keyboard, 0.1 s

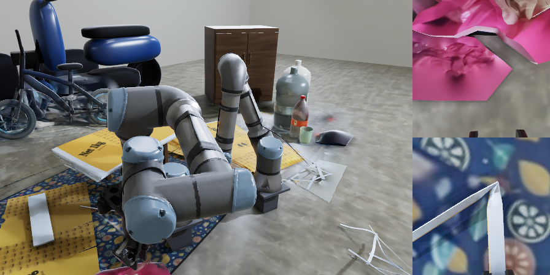R -24 910 1341, 0 100 0, -10 0 -100, 12. L -162 546 513, -14 98 10, 53 0 85, 30. Camera 922, 0 41 91, 100 0 0

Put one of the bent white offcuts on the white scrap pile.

R> a5 r4 s7 x12
